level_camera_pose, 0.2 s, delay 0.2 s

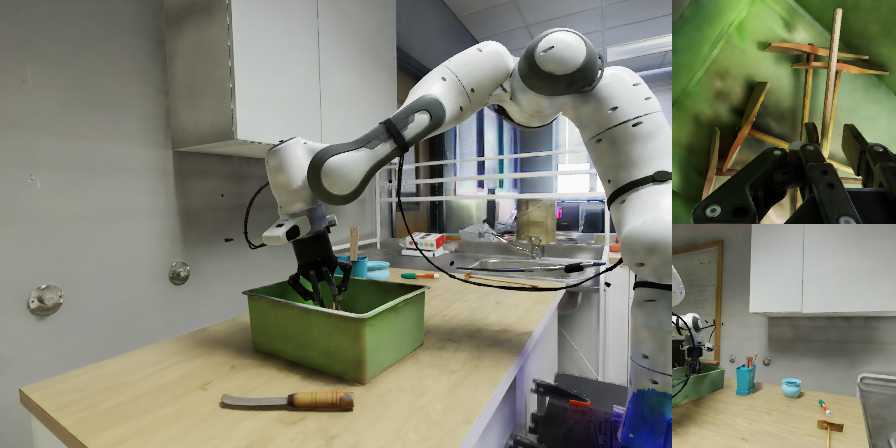R -20 223 787, 23 96 14, 97 -22 -4, 25. Camera 292, 0 6 100, 100 4 0
R495556447523596514597478496025

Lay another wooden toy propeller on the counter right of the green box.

R496561448521597514598479495025
